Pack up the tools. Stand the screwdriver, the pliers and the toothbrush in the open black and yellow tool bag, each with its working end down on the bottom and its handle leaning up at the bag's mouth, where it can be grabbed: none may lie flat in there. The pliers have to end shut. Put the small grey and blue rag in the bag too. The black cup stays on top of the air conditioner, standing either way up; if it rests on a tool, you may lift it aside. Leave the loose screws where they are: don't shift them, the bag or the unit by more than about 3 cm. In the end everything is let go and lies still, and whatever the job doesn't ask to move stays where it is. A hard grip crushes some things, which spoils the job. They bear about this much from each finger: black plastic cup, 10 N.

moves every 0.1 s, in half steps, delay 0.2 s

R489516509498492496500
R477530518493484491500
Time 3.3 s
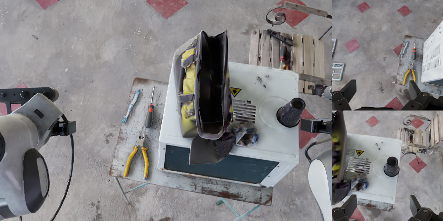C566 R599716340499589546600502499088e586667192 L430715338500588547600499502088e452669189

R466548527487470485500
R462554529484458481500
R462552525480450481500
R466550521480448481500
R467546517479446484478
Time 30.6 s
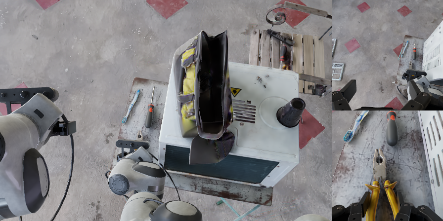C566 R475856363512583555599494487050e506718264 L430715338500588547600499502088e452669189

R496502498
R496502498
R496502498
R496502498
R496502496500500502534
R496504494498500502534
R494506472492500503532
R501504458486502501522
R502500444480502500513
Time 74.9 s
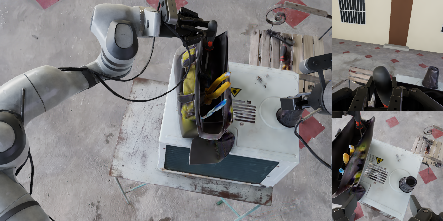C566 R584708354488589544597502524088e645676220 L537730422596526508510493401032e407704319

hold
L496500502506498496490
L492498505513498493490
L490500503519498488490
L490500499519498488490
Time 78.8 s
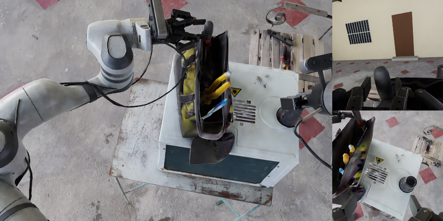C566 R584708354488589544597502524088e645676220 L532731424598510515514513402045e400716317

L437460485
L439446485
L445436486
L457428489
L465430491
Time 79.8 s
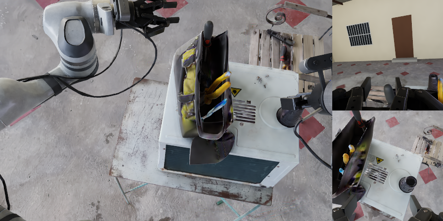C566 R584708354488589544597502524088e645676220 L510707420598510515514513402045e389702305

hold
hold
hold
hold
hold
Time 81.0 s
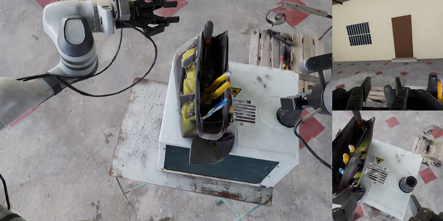C566 R584708354488589544597502524088e645676220 L510707420598511515513513402045e390702305

done
